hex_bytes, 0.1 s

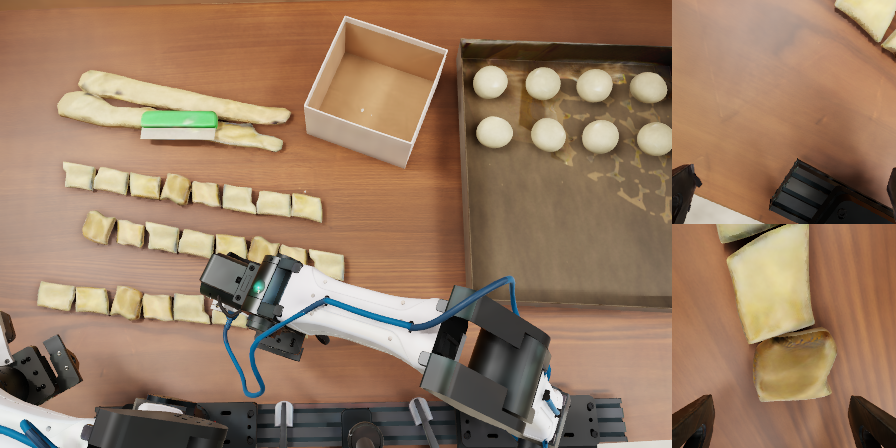R -69 867 112, 0 100 0, 31 0 95, 68. L -406 791 22, -8 98 17, 86 -1 51, 94. Camera 919, -1 96 29, 100 1 0

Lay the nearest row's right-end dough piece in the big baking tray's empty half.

7FD80A85E800800815471800800800800800800000
